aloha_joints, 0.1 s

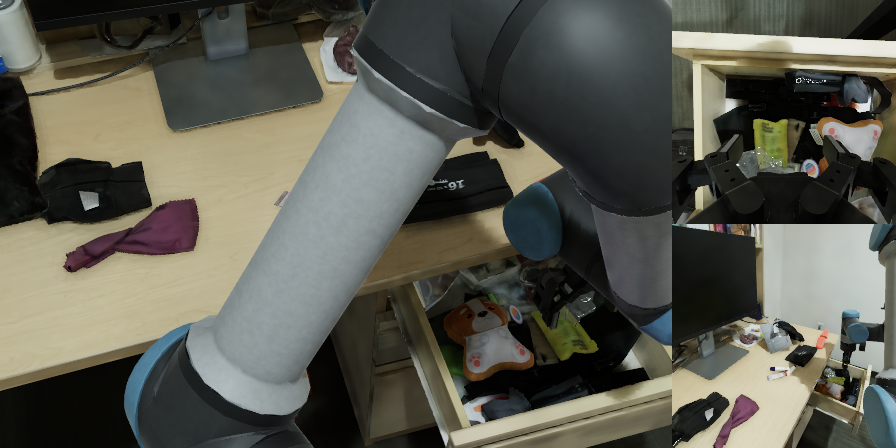R joints -251 -52 115 -151 -98 109, 268 -463 -66, -14 0 -99, 0 100 0, 85. Camera -194 32 851, 60 -19 -78, -30 -95 0
[-4.377, -0.909, 2.014, -2.627, -1.702, 1.909, 1.00]

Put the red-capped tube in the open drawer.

[-4.358, -1.068, 2.083, -2.536, -1.700, 1.929, 1.00]
